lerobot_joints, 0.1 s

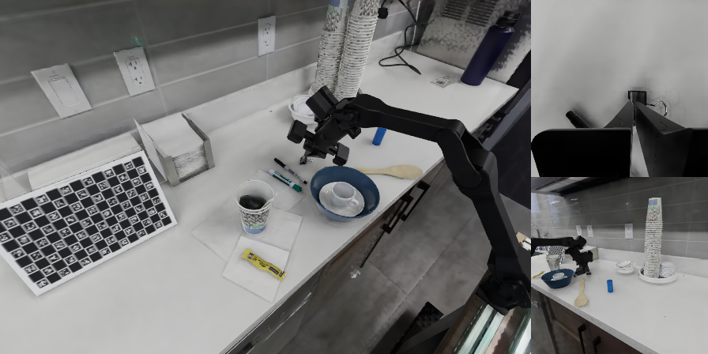R joints 10 135 125 -52 4 63, 567 90 39, 49 2 -87, -70 -59 -41, 1. Camera 177 579 575, 53 -44 -73, -62 -78 2
{"j1.pos": 10.2, "j2.pos": 134.5, "j3.pos": 125.4, "j4.pos": -51.6, "j5.pos": 4.0, "j6.pos": 62.9, "grip.pos": 1}

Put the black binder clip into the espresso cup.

{"j1.pos": 10.1, "j2.pos": 132.3, "j3.pos": 124.7, "j4.pos": -51.5, "j5.pos": 3.8, "j6.pos": 62.9, "grip.pos": 0}
